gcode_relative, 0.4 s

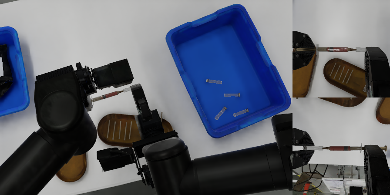R 446 -30 126, 83 4 -56, 56 2 83, 8. L 449 102 130, 4 1 -100, -100 -5 -4, 7. Camera 255 -4 1021, 18 -5 -98, -25 -97 0

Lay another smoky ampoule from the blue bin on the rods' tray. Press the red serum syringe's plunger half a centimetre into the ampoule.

T1 G91 G1 X0.0 Y-1.3 Z-0.3 A-0.2 B0.0 C-0.1 S0.0
T2 G91 G1 X0.0 Y-3.7 Z-0.7 A0.0 B0.0 C0.0 S0.0
